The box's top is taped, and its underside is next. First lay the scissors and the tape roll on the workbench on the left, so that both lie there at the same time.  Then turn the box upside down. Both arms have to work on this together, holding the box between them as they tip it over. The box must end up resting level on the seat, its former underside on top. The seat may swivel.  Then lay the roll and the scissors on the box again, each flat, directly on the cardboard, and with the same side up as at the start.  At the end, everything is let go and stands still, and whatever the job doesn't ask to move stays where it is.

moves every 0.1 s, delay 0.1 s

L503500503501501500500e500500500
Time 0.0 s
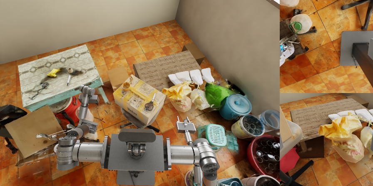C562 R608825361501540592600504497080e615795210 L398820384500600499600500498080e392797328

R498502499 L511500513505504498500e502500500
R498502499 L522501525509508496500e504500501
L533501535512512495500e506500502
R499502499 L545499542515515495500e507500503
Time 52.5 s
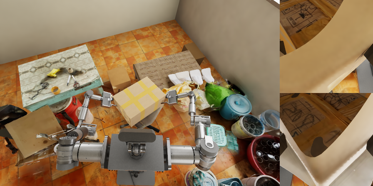C562 R565847414415553501504503600072e618784337 L451845404583555504505500400072e388801321

R500499500 L499499499
R500500500 L499499500
R501500501 L498500500
R501500501
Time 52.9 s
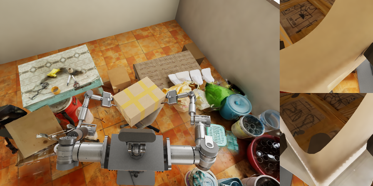C562 R565847414415553501503503600072e618783338 L451845403584555504504500400072e388801321

hold
hold
hold
hold
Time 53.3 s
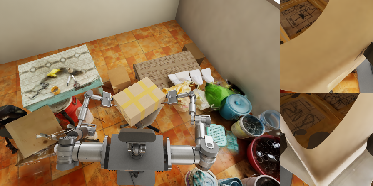C562 R565847414415553501503503600072e619783338 L451845403584555504504500400072e388801321

hold
R509492500500500500508 L492492500500500500508
R518484500500500500508 L482485499500500500508
R529474501 L470474499
R537467501 L463466499
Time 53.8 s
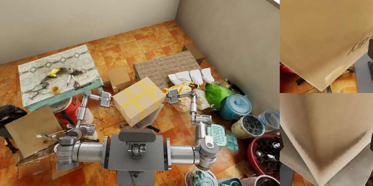C562 R570840413415552500502503600079e622782338 L445840402584554503504499400079e384800321

R540462502 L461462499
R540461502 L461460499
R524477502 L476477501
R508493502 L491494502
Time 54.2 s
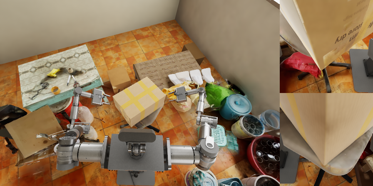C562 R585826414415552501502502600079e630780336 L431825402584555504504500400079e376797321

hold
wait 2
L498501503499498502500e499499501
L492505510497494507500e496497503
L484509519495490513500e492493507
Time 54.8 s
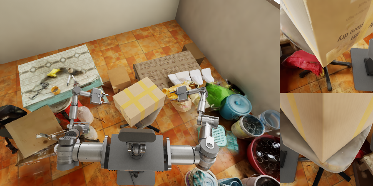C562 R585826414415552501503502600079e631780336 L430827404581558506509497400079e374795322

L476509528495486518500e489489510
L470505534496483519500e487487511
L467499537499481519500e486486511
L467494538502480517500e486486509
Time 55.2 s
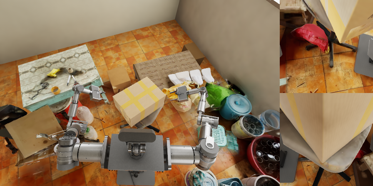C562 R585826414415552501503502600079e631780336 L419830417559578519535497406079e370791326

L472489534503483514500e488487508
L478489526503487510500e491489507
L487491516503492506500e494493504
L495496506502497502500e497498501
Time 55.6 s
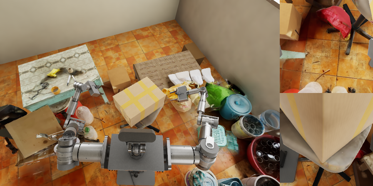C562 R585826414415552501503502600079e631780336 L409826429541585533553507416079e367787329

hold
hold
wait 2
L495501505500498500500e500499501
L481503518501490500500e502499503
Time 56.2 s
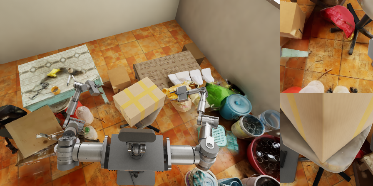C562 R585826414415552501503502600079e631780336 L409826430541584535554508416079e367787329

L462505534502479499500e505500503
L444508546504470498500e508500505
L429511550505465498500e509500506
L417514546506462497500e511499507
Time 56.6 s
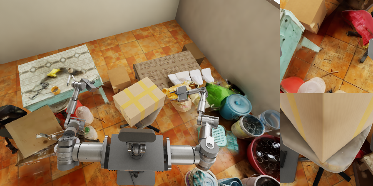C562 R585826414415552501503502600079e631780336 L386829448523581553584511446079e369787330

L410517539507460497500e513499508
L410521529508462497500e514499508
L418524518508466497500e514499508
L430527509508470497500e514498508
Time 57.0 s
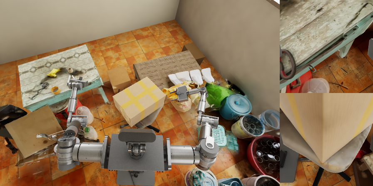C562 R585826414415552501503502600079e631780336 L347837463491573567599510502080e374786333

L446528503508475497500e514498508
L462529499507481497500e514499507
L477528498506486497500e513498506
L489525498505490496500e511498505
